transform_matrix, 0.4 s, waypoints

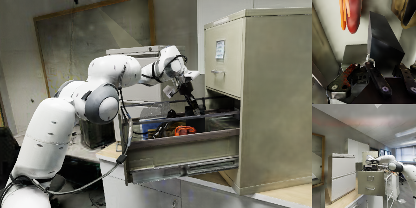R 740 -181 341, 26 -28 -92, 78 63 3, 37. Camera -198 -579 634, 80 55 -23, 55 -83 -6
matrix: -0.575 0.775 0.262 0.740 0.722 0.631 -0.283 -0.181 -0.385 0.026 -0.923 0.341; gripper: 0.037

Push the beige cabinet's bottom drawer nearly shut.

matrix: -0.618 0.714 0.329 0.705 0.653 0.700 -0.290 -0.160 -0.437 0.036 -0.899 0.446; gripper: 0.000
